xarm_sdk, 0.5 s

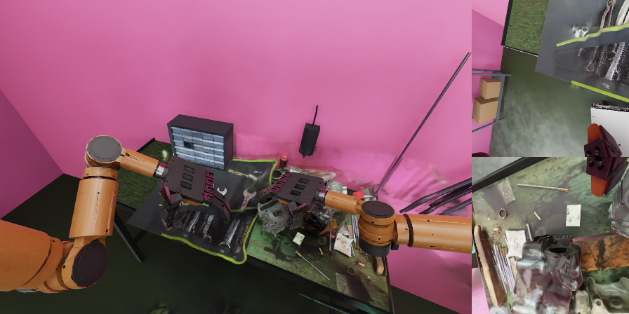R 552 -183 87, -18 -10 -98, -96 -20 20, 91, tips -87 -56 161, -146 -170 140, -114 -183 142, -37 -90 43, -19 -109 36. L 483 168 182, -16 44 -88, 64 -64 -43, 151, tips -95 46 167, -183 207 115, -159 231 111, -36 90 43, -18 109 35. Base. Camera 92 1 756, 77 0 -64, 0 -100 -1
right.set_servo_cartesian([552.2, -183.4, 87.0, 168.6, -3.1, -77.4])
right.set_gripper_position(517)
right.move_thumb(-87.4, -56.2, 161.1)
right.move_index(-145.5, -170.4, 140.3)
right.move_middle(-113.6, -183.2, 141.9)
right.move_ring(-37.1, -90.4, 43.0)
right.move_little(-18.6, -109.0, 35.6)
left.set_servo_cartesian([483.0, 168.5, 181.9, -154.0, -10.3, 40.0])
left.set_gripper_position(850)
left.move_thumb(-94.8, 45.6, 167.1)
left.move_index(-183.0, 207.4, 115.4)
left.move_middle(-159.2, 231.4, 111.2)
left.move_ring(-36.4, 90.2, 43.5)
left.move_little(-18.2, 109.0, 35.4)
base.move(0.0, 0.0, 0.0)

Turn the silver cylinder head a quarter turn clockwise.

right.set_servo_cartesian([531.9, -177.1, 86.9, 168.8, -3.2, -103.6])
right.set_gripper_position(503)
right.move_thumb(-87.7, -56.1, 161.2)
right.move_middle(-113.5, -183.1, 142.0)
right.move_ring(-37.1, -90.4, 43.2)
right.move_little(-18.5, -109.0, 36.1)
left.set_servo_cartesian([482.9, 168.4, 182.0, -154.0, -10.3, 40.0])
left.move_thumb(-94.3, 46.0, 166.9)
left.move_middle(-159.2, 231.3, 111.3)
base.move(0.1, 0.0, -0.1)
